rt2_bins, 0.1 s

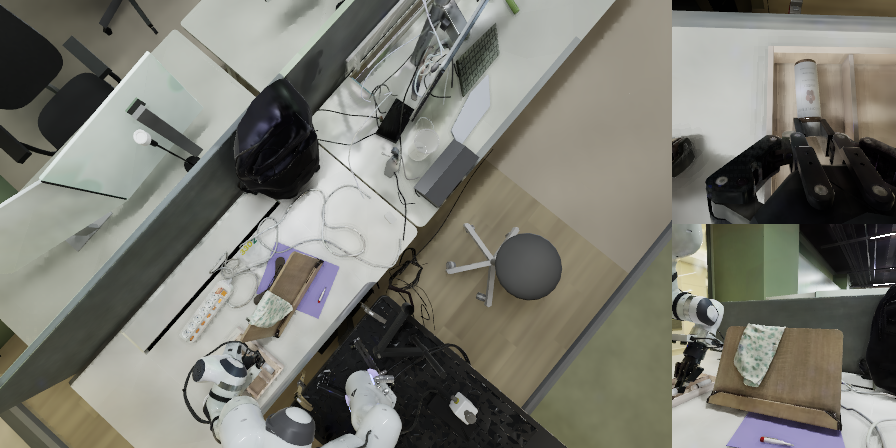R 399 221 35, -49 -2 -87, 1 100 -3, 22. Camera 484 -412 1295, 4 -5 -100, -77 -64 0

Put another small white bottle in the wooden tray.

0 128 128 126 128 128 128 254
